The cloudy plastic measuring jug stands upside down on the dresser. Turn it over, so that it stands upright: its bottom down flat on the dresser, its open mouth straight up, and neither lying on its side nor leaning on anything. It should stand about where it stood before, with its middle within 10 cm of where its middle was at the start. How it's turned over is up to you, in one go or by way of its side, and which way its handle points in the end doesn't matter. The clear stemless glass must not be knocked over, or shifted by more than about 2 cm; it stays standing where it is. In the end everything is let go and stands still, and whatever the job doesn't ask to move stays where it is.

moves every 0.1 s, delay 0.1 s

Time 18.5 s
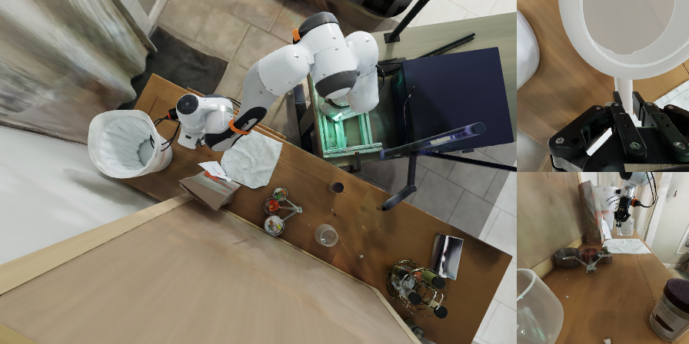C589 R446823284500597477589510544020e545700327

R527500519497473500490
R524500518497473500490
R522500518497472500490
R520500518497472500490
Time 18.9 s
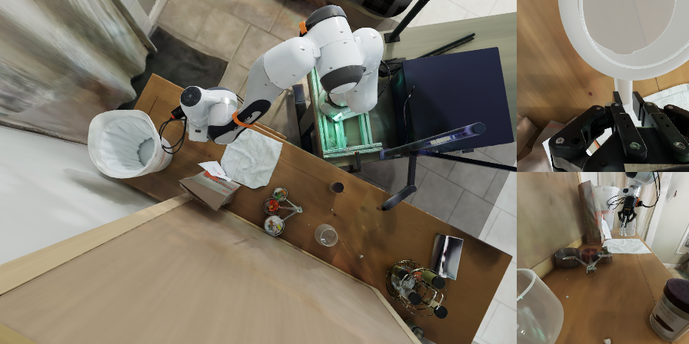C589 R454823290507597478574509566020e549697330

R517501518497473501490
R511501514497480501490
R507502511498484501490
R505503509498485501490
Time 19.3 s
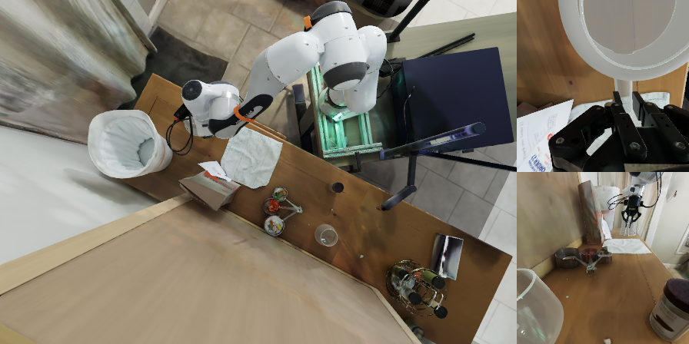C589 R459822296513597479556510582020e551696332

R502503506498489500526
R500502504498493500526
R498503503498495500526
R497502501498496501516
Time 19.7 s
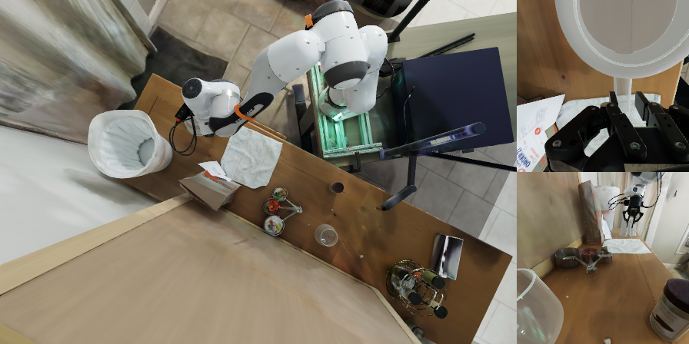C589 R461823297514597480551510585034e551696332

R496501500499497501507
R496501499499497501500
R496501499
R496501499
